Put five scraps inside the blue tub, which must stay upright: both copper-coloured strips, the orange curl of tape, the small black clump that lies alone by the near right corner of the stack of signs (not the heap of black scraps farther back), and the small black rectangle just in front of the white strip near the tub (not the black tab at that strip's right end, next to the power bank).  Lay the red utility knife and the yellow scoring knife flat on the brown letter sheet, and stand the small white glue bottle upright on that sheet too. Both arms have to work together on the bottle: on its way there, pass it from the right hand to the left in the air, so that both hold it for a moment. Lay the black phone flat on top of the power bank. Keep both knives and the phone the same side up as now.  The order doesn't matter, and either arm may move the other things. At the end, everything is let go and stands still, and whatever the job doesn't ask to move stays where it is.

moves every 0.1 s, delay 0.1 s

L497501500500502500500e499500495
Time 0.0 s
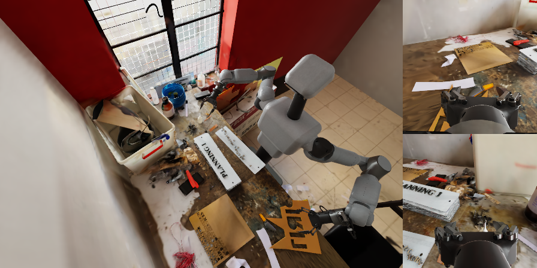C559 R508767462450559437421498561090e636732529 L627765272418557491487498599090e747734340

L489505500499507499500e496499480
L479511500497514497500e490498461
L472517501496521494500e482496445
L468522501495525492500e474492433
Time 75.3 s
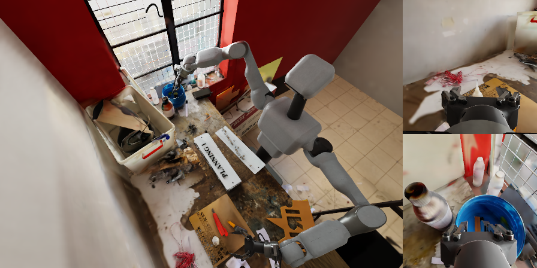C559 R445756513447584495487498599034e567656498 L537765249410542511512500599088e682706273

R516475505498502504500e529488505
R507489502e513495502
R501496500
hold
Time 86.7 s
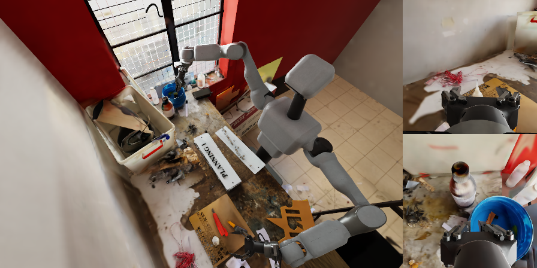C559 R453755506468592475436499577020e561658496 L537765249410542511512500599088e682706273

R521531466504480498500e501500500
R531542446505471497500e501499500
R543547431504464496500e501499499
R554547419502458497500e501499499
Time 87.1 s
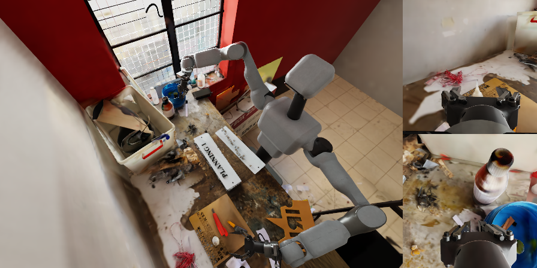C559 R466771487482595473411497546020e561657496 L537765249410542511512500599088e682706273

R565543415500455497500e501498499
R574536416497455497500e501498499
R576527423495457498500e501498499
R573519436495463498500e501498499
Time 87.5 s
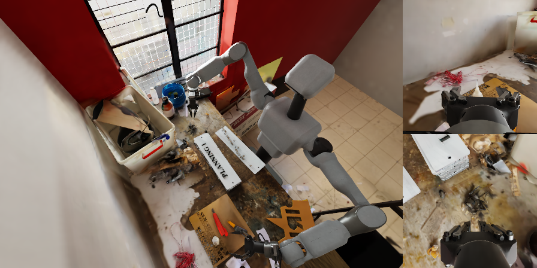C559 R494787455505594467401499483020e562657495 L537765249410542511512500599088e682706273

R559510452495471498500e501499500
R537504471496482498500e500500500
R515501487498493500500e500500500
R503501496
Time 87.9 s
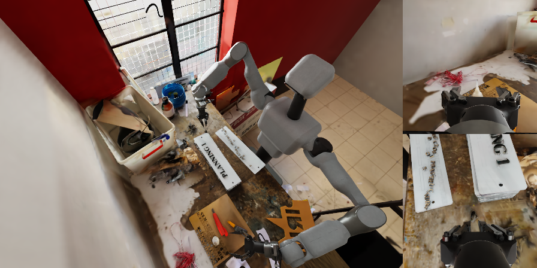C559 R510789443516593466410500457020e562657495 L537765249410542511512500599088e682706273

hold
hold
hold
R500505498500500500526
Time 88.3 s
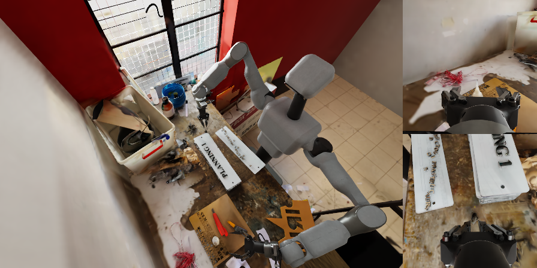C559 R511789442516593466410500457020e561657495 L537765249410542511512500599088e682706273

R501511496500500500526
R502515494500500499518
R504515494500500499505
R503515494
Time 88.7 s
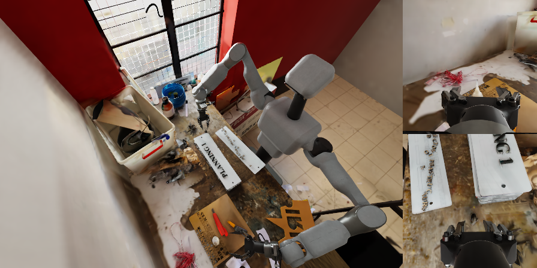C559 R511793441516593466410499457046e560658495 L537765249410542511512500599088e682706273

R504515494
R503513495
R503512495
R502507497500500500460
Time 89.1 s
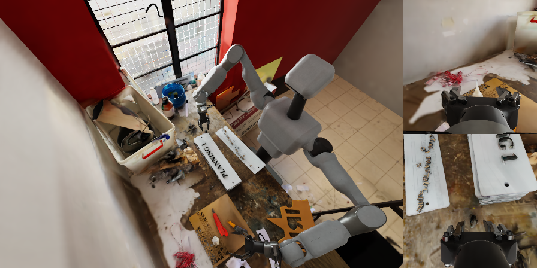C559 R511798439516593466410499457046e557661495 L537765249410542511512500599088e682706273

R502503499500500500460
R501501500500500500465
R501501500500500500481
R501501500500500499481
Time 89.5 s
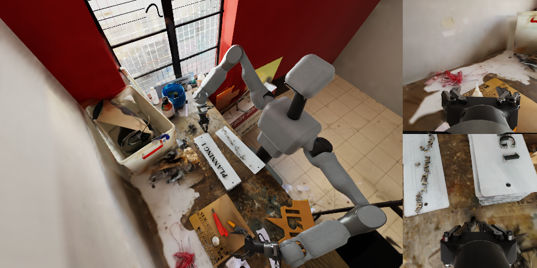C559 R512800438516593466410499456020e556661495 L537765249410542511512500599088e682706273

R500501500500500499481
R500495500
R500488500
R500484500
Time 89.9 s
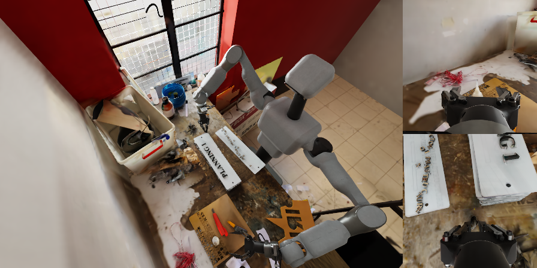C559 R512799438517593466410500457020e556661495 L537765249410542511512500599088e682706273

R499484500
R500484499
R499483499
R499483500
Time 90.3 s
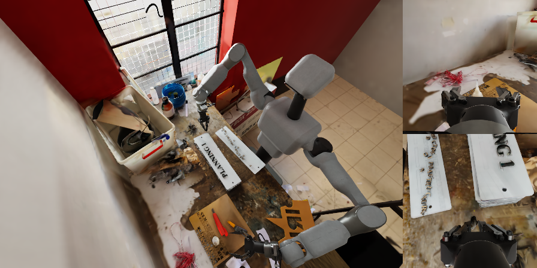C559 R512793438517593466410500457020e559658494 L537765249410542511512500599088e682706273

R499487500
R499493500
R500497500
hold
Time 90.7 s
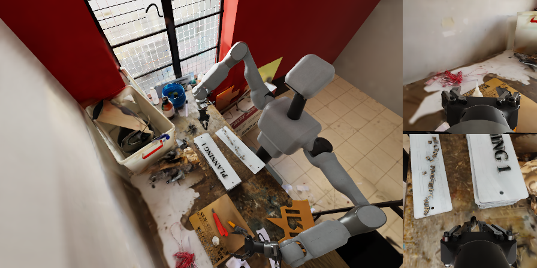C559 R512789438516593466410500457020e562656494 L537765249410542511512500599088e682706273

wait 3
R494499503500502501490e501500500
R478497512502509502490e499501501
R455494525504517503490e497503501
R437489538506524503490e495505502
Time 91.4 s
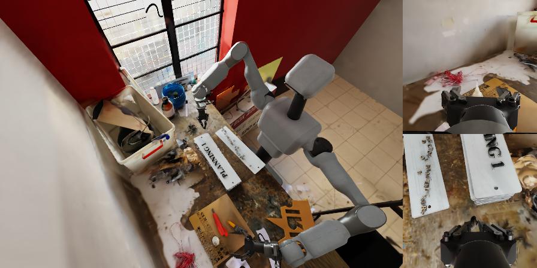C559 R506788441512593466407499464020e562656494 L537765249410542511512500599088e682706273

R426485551506531503490e493507502
R423479560505535503490e493507502
R425472569504538503490e493508503
R429466572502539503490e493508503
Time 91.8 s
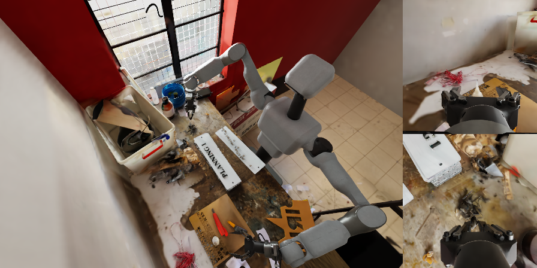C559 R477780462495596472400497509020e560658495 L537765249410542511512500599088e682706273

R437462571499539503490e493509503
R446459567497537503490e493509503
R457459561496533502490e493508503
R465460552495529502490e494508502
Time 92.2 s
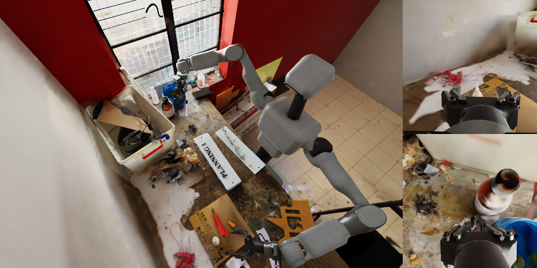C559 R453763489478595477420496560020e557661496 L537765249410542511512500599088e682706273

R473465542495524503490e495507502
R481474531496518502490e497505502
R490485519497510501490e497504501
R496496507499504501490e498502500
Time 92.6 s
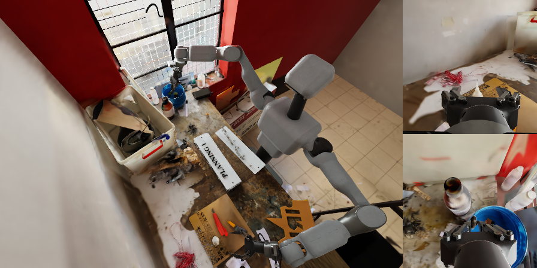C559 R444750504468592479442499581020e556663497 L537765249410542511512500599088e682706273

R500501503
R501502501
hold
hold
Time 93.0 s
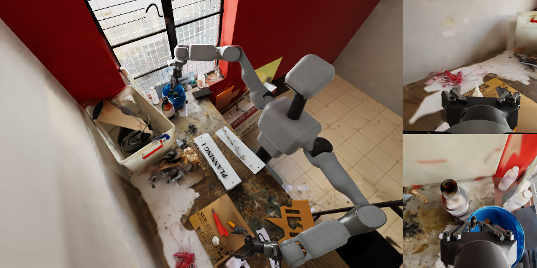C559 R443750505467592479444499583020e555664497 L537765249410542511512500599088e682706273

R496510501e494506500
R484534502499503500490e482520500
R475566508498506500490e470537502
R476591520498510499490e467551506
R485598534499513499490e473555510
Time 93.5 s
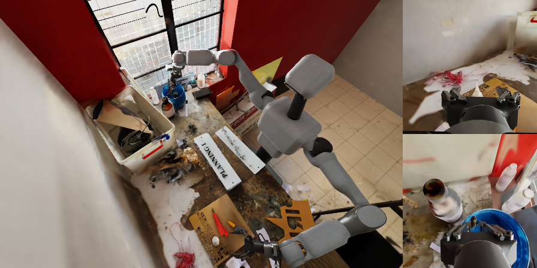C559 R435765507464591480449499586020e549672497 L537765249410542511512500599088e682706273

R495586540500513499490e482549511
R504558533500510499490e491533508
R503525516500504500490e497514504
R501506505
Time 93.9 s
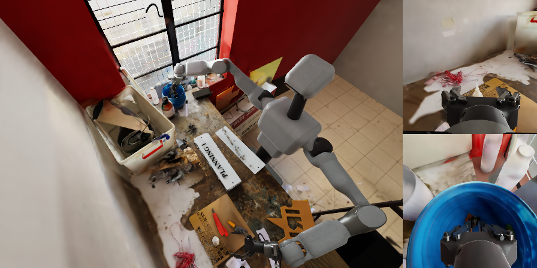C559 R433793520462591485463500593020e542688500 L537765249410542511512500599088e682706273

hold
hold
hold
R500500499500500500515
R500500499500500500515
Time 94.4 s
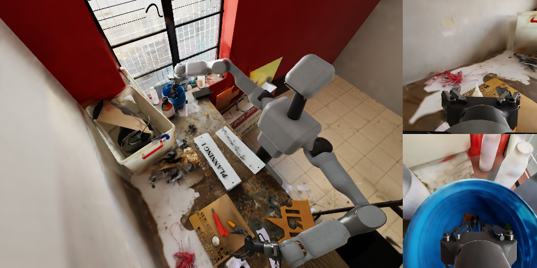C559 R432793520461591485463500593020e542689500 L537765249410542511512500599088e682706273

R500499500500500500513
Re496496493
Re496496493
R501500503
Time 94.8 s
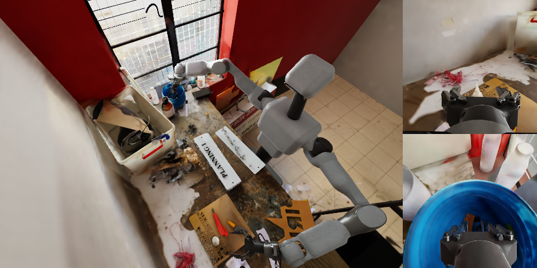C559 R432793520461591484463501593033e541688500 L537765249410542511512500599088e682706273

hold
hold
hold
hold
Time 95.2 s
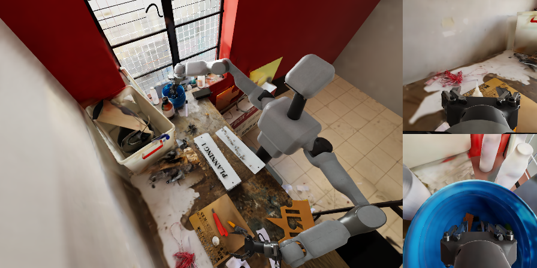C559 R432793520461591485463500593033e541688499 L537765249410542511512500599088e682706273

hold
hold
hold
R500495496500498500500e500496498
R503483487500493501500e504486496
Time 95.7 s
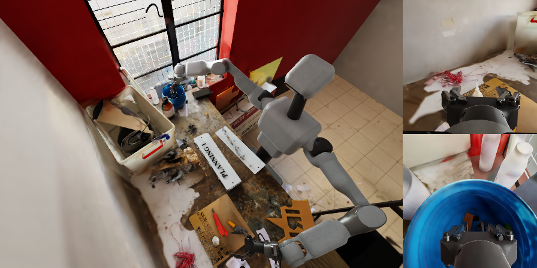C559 R433792520462591484462500593033e542685498 L537765249410542511512500599088e682706273

R507466478501487502500e510472495
R516451475500482503500e518460495
R527442480500480503500e526454496
R542441492501482501500e535452499
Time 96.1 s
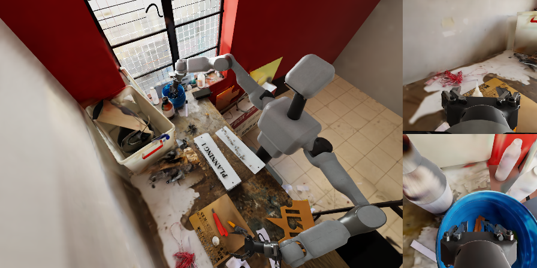C559 R440777511465590476441498581033e548674497 L537765249410542511512500599088e682706273

R551444500500484501500e541454502
R554452507499487501500e542461504
R549465510499492500500e537471504
R533479507499496500500e525483503
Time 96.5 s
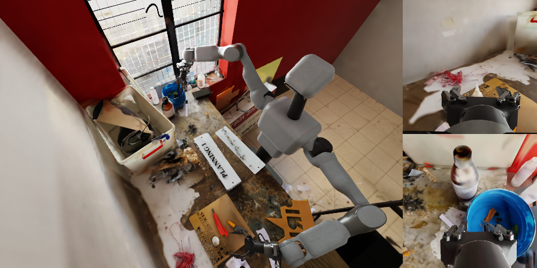C559 R458760512470590470427499569033e559661497 L537765249410542511512500599088e682706273

R514491503e512493502
R503498500
hold
hold
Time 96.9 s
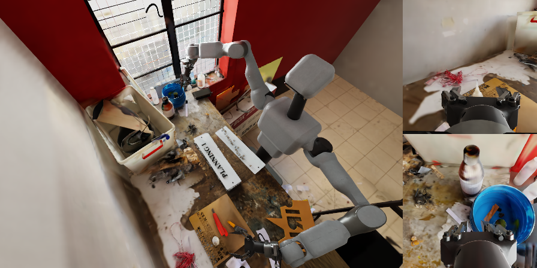C559 R464757514470590469426499567033e565657498 L537765249410542511512500599088e682706273

hold
R506505499501498499500e501499500
R520519497504492498500e506497502
R538535494507485497500e512495504
R555547484506479496500e517494506
R566550472504474496500e521494508
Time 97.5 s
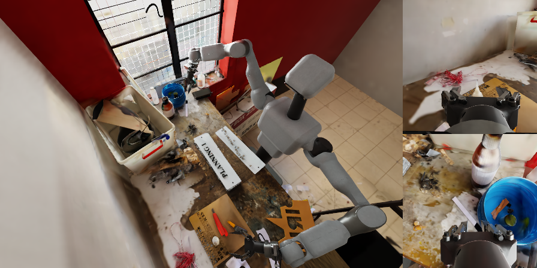C559 R475767512478593472416497554033e568656499 L537765249410542511512500599088e682706273

R573548460501470497500e523494509
R573540451498470498500e524495509
R569530448495473498500e522496508
R556519453493478499500e517497506
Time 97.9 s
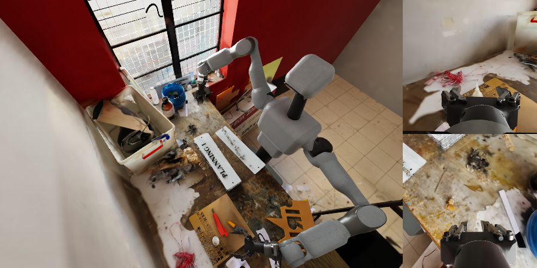C559 R507787494497594466400500509033e576654502 L537765249410542511512500599088e682706273

R536510469495487500500e511498504
R515503487498495500500e506499502
R502500497
hold
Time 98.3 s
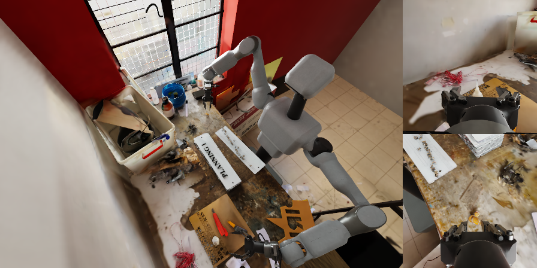C559 R516789486501593462400500497033e580653504 L537765249410542511512500599088e682706273

hold
hold
hold
R500505497500500500521
R500511495500500500521
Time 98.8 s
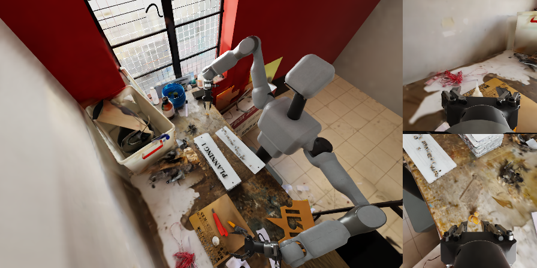C559 R516790486501593462400500497036e580653504 L537765249410542511512500599088e682706273

R501514494500500500515
R502515495
R501515495
R501515495
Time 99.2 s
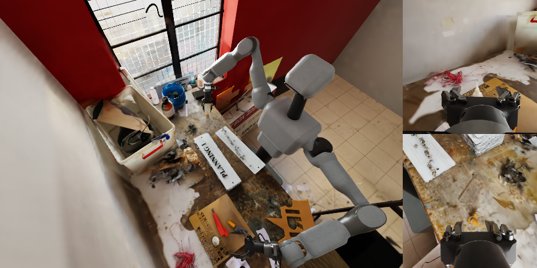C559 R516794484500593462400499497054e578655505 L537765249410542511512500599088e682706273

R502514495
R502513495
R501508497500500500460
R501503499500500500460
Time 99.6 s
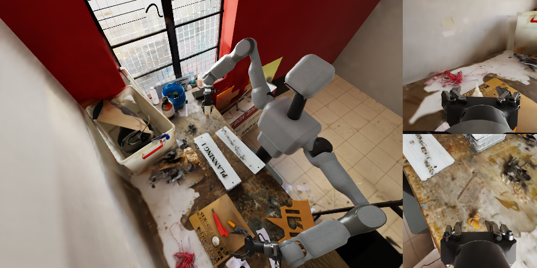C559 R516799483501593462400499497049e575657506 L537765249410542511512500599088e682706273

R501501500500500500460
R501501500500500499469
R500501500500501499469
R500501500500501500469
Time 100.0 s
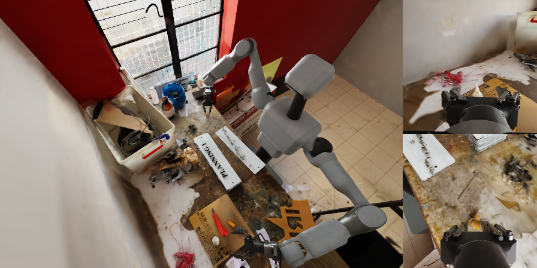C559 R516800482501592462400500497032e575658506 L537765249410542511512500599088e682706273

R500494501
R501488501
R499484501
R499484500
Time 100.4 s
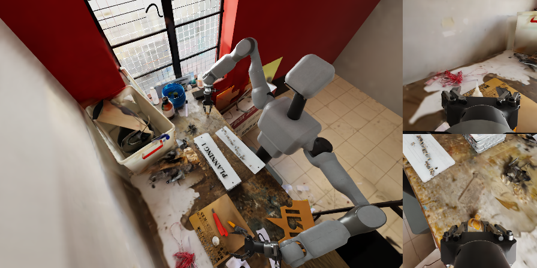C559 R516797483501593462400500497032e576656505 L537765249410542511512500599088e682706273

R499484499
R499483499
R499483499
R498486499
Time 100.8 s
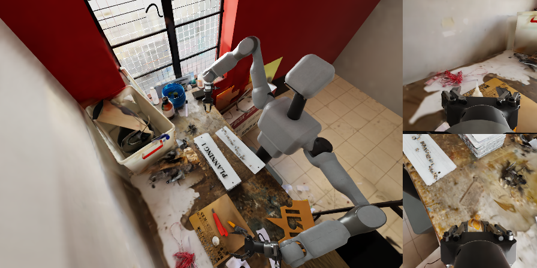C559 R516791483501593462400500498032e579653504 L537765249410542511512500599088e682706273

R498493499
R499497499
hold
hold
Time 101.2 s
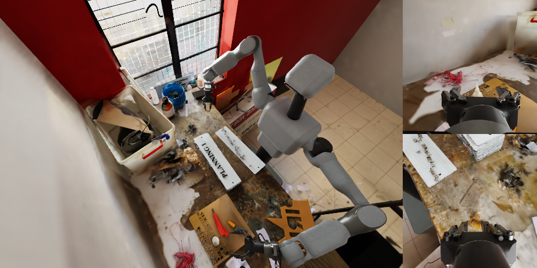C559 R516789483501593462400500497032e580653503 L537765249410542511512500599088e682706273

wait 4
R494499501e500502503
R479496507503500502490e499509510
R458490513505502504490e499518519
R440481515504504505490e497528526
R426470516503508507490e495537531
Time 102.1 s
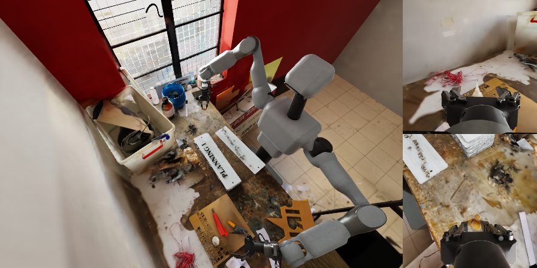C559 R503784488497595468400497500032e580659509 L537765249410542511512500599088e682706273

R419460514500512508490e493544532
R421450510496516508490e490548530
R429445508491520506490e488551526
R441443504485521505490e486550521
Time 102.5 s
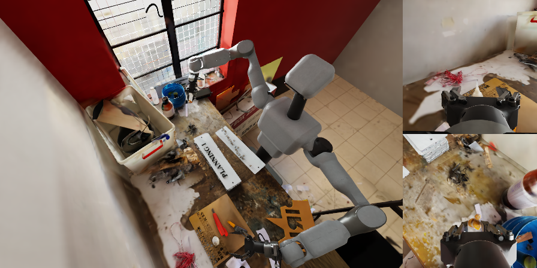C559 R474766495483594469403490523032e577675520 L537765249410542511512500599088e682706273

R452447501482521503490e486546515
R465456500481518501490e486539509
R476467498483513501490e488531506
R486481499489508500490e493520503
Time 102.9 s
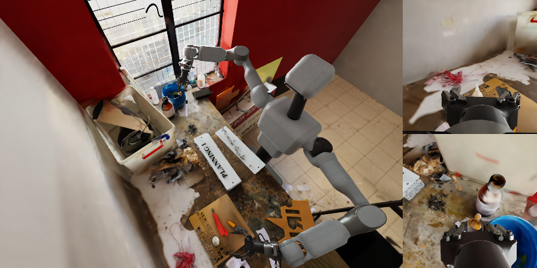C559 R459747496472584454413497548032e573690525 L537765249410542511512500599088e682706273

R493492498495503500490e496509501
R498499499
hold
hold
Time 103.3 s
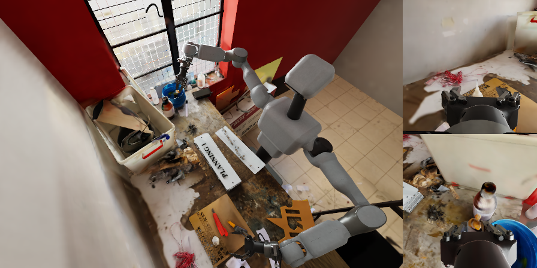C559 R458745496470582451414499551032e571694525 L537765249410542511512500599088e682706273

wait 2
R497506505500502500490e498505501
R489519517501504500490e493518501
R480538530502507499490e484534500
R474556532502508498490e476547496
R470569526502508497490e468554489
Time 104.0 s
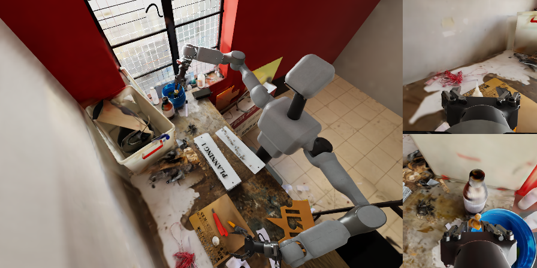C559 R453755506467584457418497557032e567702525 L537765249410542511512500599088e682706273

R470573513502507495490e463553481
R471570500503505494490e461547473
R474559488503502495490e463538470
R480544482502501496490e470527473
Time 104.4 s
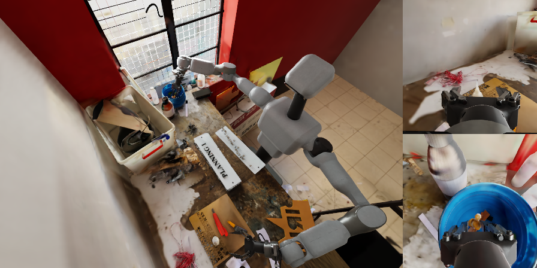C559 R442784515470590467424498565032e555720518 L537765249410542511512500599088e682706273

R487526484501500497490e481515481
R493510491e491505491
R498501497
hold
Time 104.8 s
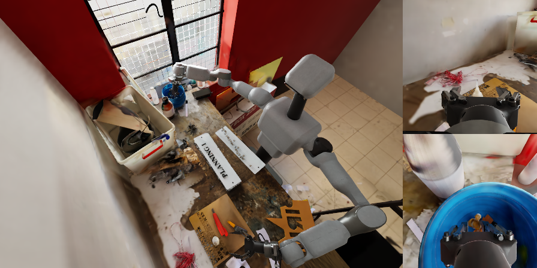C559 R438793510473591469424500565032e547726512 L537765249410542511512500599088e682706273

hold
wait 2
R500500501501500500515
R500500500501500500515
R500499500500500500513
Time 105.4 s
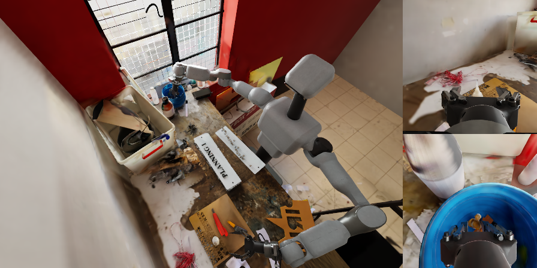C559 R438793510473591469424500565042e547726512 L537765249410542511512500599088e682706273

hold
hold
hold
hold
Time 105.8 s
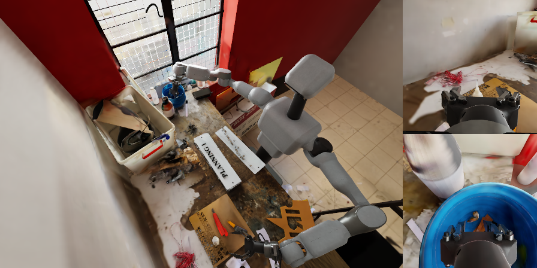C559 R438793511473591469424500565045e549725513 L537765249410542511512500599088e682706273

hold
R502492505499501501500e505496505
R507472518497505503500e517487516
R515447536495510505500e531474528
R521426545494512507500e542462533
R525417543495511507500e545456530
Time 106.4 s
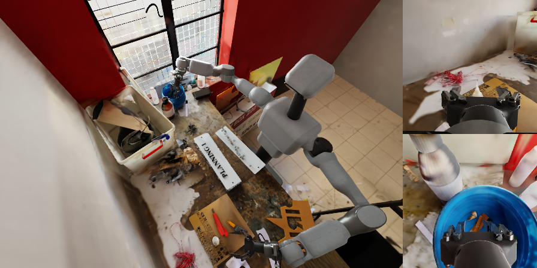C559 R442774518464586464431501572045e557717519 L537765249410542511512500599088e682706273

R523423530497508506500e540457522
R517449519501505503500e527468512
R508479509e513486505
R502495503
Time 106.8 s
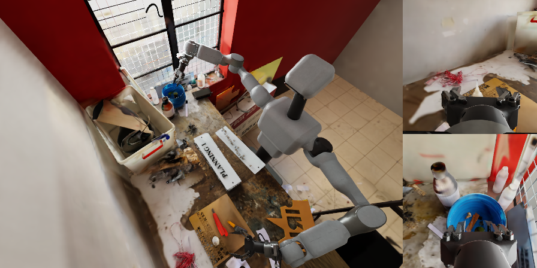C559 R449752526457583464436500577045e567706526 L537765249410542511512500599088e682706273

hold
hold
hold
hold
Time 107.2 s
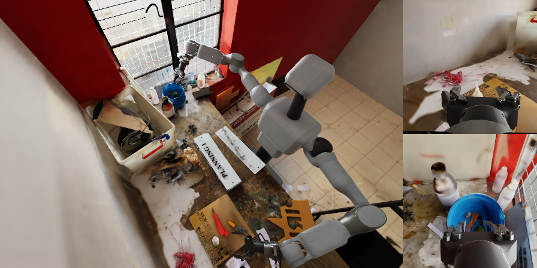C559 R449752526457583464436500577045e568705526 L537765249410542511512500599088e682706273

hold
hold
hold
hold
